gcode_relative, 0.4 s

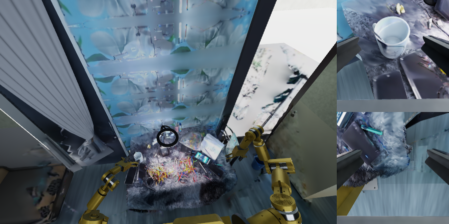R 441 -468 163, 3 0 -100, -1 -100 0, 91. L 578 362 116, 64 -30 -70, -42 -91 0, 91. Camera -58 78 1318, 70 -4 -71, -9 -99 -3

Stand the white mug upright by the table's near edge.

T2 G91 G1 X11.3 Y-5.6 Z-18.2
